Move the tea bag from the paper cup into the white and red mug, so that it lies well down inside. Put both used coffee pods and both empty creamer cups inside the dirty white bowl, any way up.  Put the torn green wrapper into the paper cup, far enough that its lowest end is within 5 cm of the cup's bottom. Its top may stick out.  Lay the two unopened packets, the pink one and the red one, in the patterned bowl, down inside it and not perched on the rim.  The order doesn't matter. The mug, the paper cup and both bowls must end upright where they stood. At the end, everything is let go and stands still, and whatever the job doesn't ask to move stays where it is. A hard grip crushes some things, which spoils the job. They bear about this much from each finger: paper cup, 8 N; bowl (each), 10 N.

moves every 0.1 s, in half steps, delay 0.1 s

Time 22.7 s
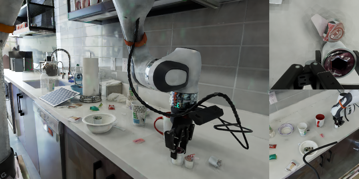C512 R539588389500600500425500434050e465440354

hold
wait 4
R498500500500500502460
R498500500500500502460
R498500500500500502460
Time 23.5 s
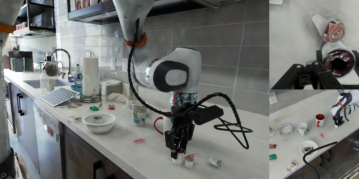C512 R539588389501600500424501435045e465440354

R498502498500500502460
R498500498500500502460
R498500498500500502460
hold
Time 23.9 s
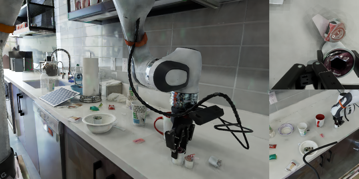C512 R539588389500600501424501435045e465440354

hold
hold
hold
hold
hold
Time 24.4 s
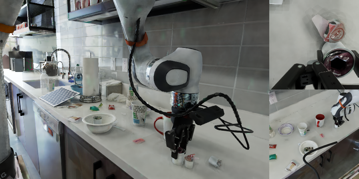C512 R539588389500600500424500435045e465440354

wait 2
R496468502
R493436505
R474422522
R455416536
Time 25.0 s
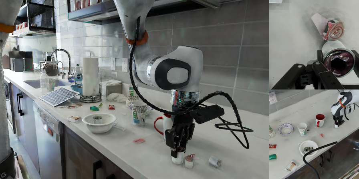C512 R539585390498600501425499434045e463439353

R436422546
R417438551
R409452548
R407462546496502496490
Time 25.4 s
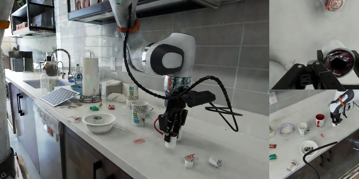C512 R530576399498600501425499434045e457435351

R429470528496502496490
R431472528496502496490
R429470530498504496490
R420468539499504494490
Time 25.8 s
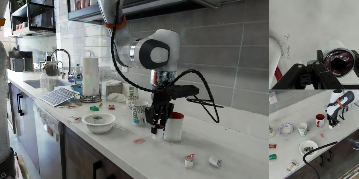C512 R521574406498600501426499433045e452432350

R435472528499504494490
R431470530499502494490
R429470532
R422468537
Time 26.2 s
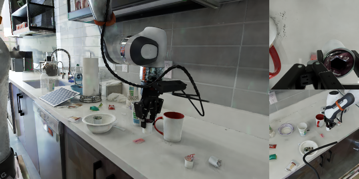C512 R512571414498600501426499433045e448431350

R437472528
R435472528498504496490
R433472530498504496490
R424470537498504496490
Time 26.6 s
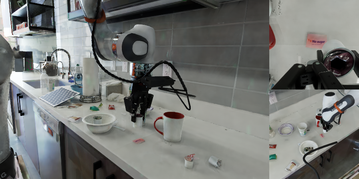C512 R503569421498600501426499433045e445430350

R439474527499504494490
R437472530499504494490
R435472532499504494490
R428470538499504494490
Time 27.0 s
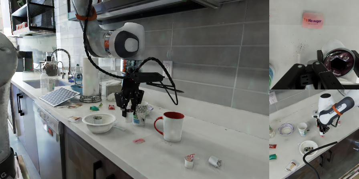C512 R493566428497600501425499433045e442429350

R443474529499502494490
R443472531499502494490
R442472537499504494490
R436470544499504494490
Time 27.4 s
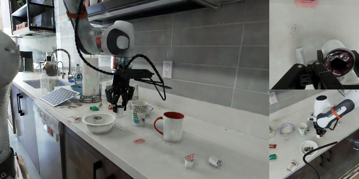C512 R483564434497600501426498433045e439429350

R449474535499504494490
R448488537499504494490
R446502541499504494490
R439514549499504494490
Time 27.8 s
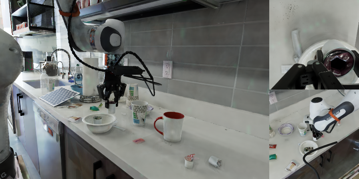C512 R474562440497600501425499433045e437429351

R454514538499502494490
R467538535501502494490
R479560530501504494490
R485574529503504494490
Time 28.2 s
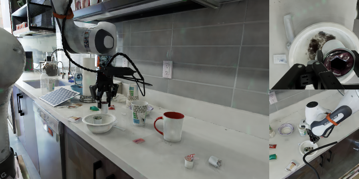C512 R467566444497600499426498433045e438430355

R490560525503504494490
R496556524503502494490
R500546520505502494490
R502542518505502492490
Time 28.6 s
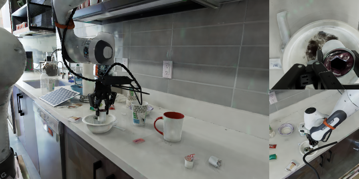C512 R465575446497600498425496433045e441433361

R503538516505502492490
R503530514505502492490
R505524514505502492490
R505520514505504492490
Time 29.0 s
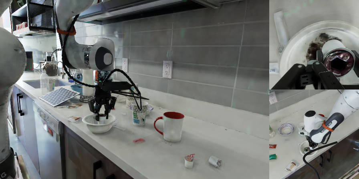C512 R465581446497600499426497433045e443435364

R505520512505504492490
R505520512505502492490
R505520512505502492490
R507518513505502492490
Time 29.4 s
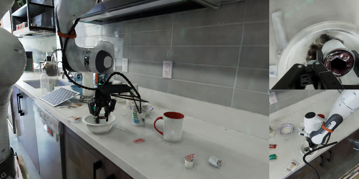C512 R464583446497600499425497434045e444437366

R507512513505502492490
R507506511505502492490
R507502511505502492490
R507500511505502492490
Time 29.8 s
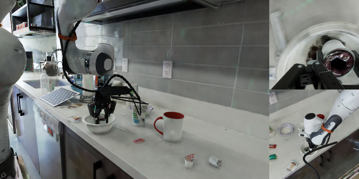C512 R464585446497600499425497434045e444437367

R507500511505502492515
R507500511505502492515
R503500508503502494515
R500500504502502496509
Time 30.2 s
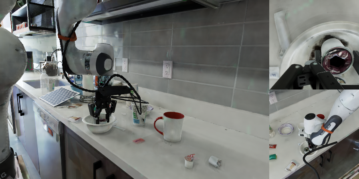C512 R465585448499600500425499434060e444437368

hold
hold
R500502496
R501502494
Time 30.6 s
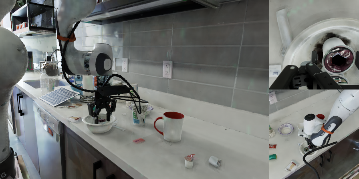C512 R465585448500600501424501435059e443437368

R501500494
R498500496
R498500496
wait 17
R502470498500506502500
R504440496500512502500
R524430478498526502500
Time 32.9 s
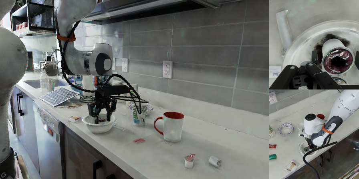C512 R466584448501600501424501435059e443437367

R538428459496536502500
R536448455496534502500
R545470446496534504500
R552486440496534504500
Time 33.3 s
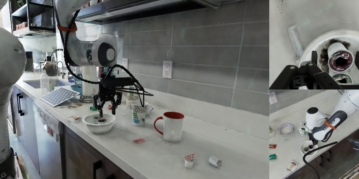C512 R473574444502600502415503448059e441433359

R560496433497536506500
R543498450498528504500
R545498452498528504500
R546496454498530504500
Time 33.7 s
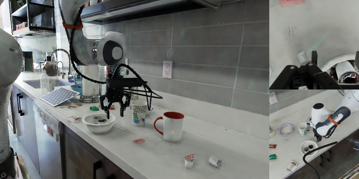C512 R482574435501600501408502460059e442431356

R557496447500534504500
R544496460500528504500
R548496456500528504500
R550496454500530502500
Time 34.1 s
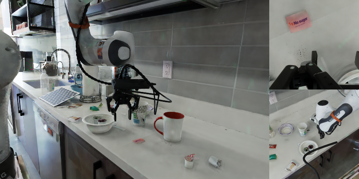C512 R491573428501600500404501473059e443431353

R559498447500534502500
R544498460500526502500
R548498460500528502500
R552498459502530504500
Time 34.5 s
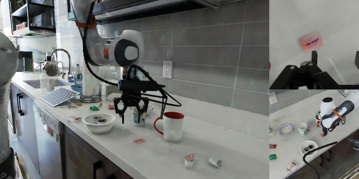C512 R499573420501600500401501486059e445430351

R561498451502534504500
R548498462502526504500
R550496462500528502500
R554496461500530502500
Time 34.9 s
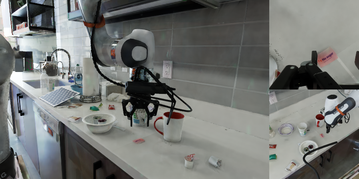C512 R508573413501600500400501499059e447430349

R564496456500534502500
R551496467500526502500
R555496467502528502500
R561498467502530504500
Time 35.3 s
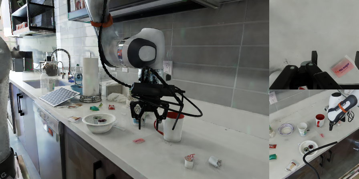C512 R515573405502600500401502512059e448430348

R572498460502534504500
R559500471500526504500
R561502467500528504500
R563506468497530506500
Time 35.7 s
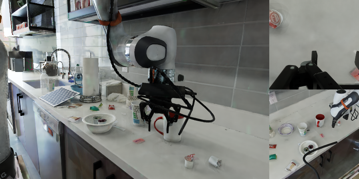C512 R524572398502600501403502525059e450431346

R574508461497534506500
R561508471497526506500
R563510468497528506500
R565510468497530506500
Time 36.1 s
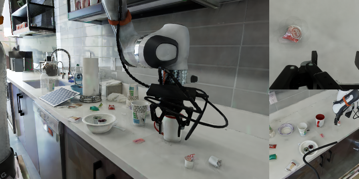C512 R533571391503600501408502538059e452431346

R567508466497532506500
R557508475499524506500
R550514480499524508500
R543520486499522508500
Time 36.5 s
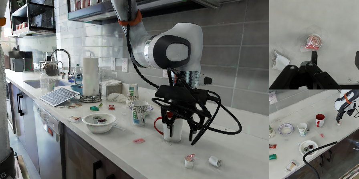C512 R540571385503600501413502549059e455433346

R541524488497522506500
R537524489497520506500
R531522495497516506500
R524522500499512506500
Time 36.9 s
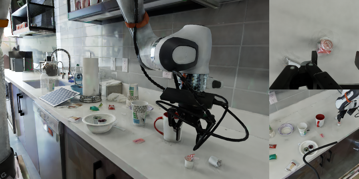C512 R544573382502600500417502556059e458434347

R520524506499510506500
R517526508500508504500
R515528507500508504500
R517530510500508504500
